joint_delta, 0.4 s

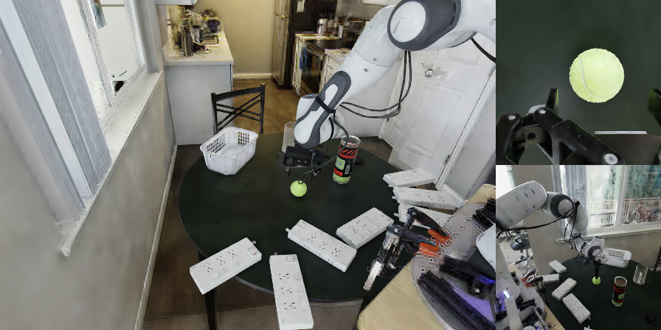R joints -8 64 2 -93 -5 157 51, 628 -64 90, -1 0 -100, 80 60 -1, 87. Camera 56 644 738, 66 -51 -55, -60 -80 1

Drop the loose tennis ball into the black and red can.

R501599499591501510498501
